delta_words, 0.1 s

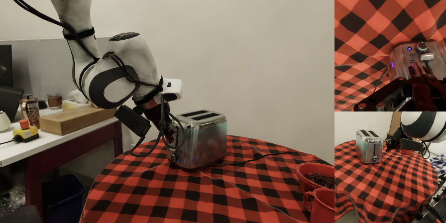R 12 240 588, 31 87 40, -61 -14 78, 0. Camera 390, 0 24 97, 100 -1 0

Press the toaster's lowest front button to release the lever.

R right 1 down 4 away 1 tipaway 0 open 1
